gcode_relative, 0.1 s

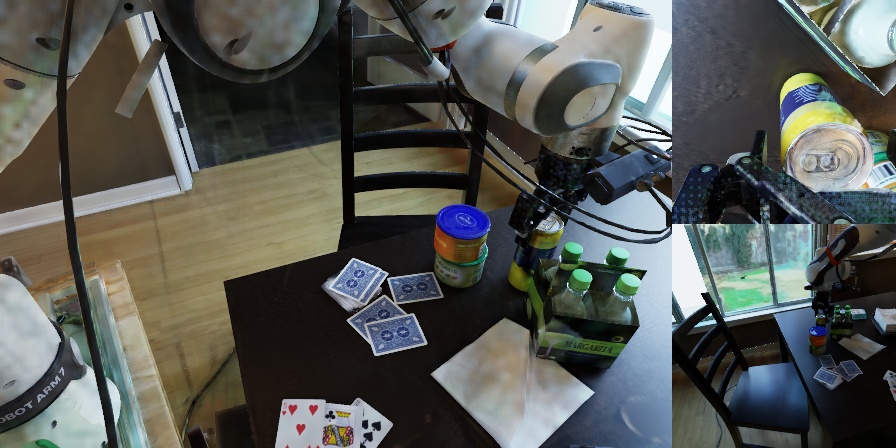R 719 -108 118, -1 0 -100, -100 -1 1, 87. Camera 172 -406 623, 37 66 -66, 85 -52 -4

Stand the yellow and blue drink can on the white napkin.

G91 G1 X-0.4 Y-0.1 Z-0.3 A0.0 B0.0 C0.0 S87.5
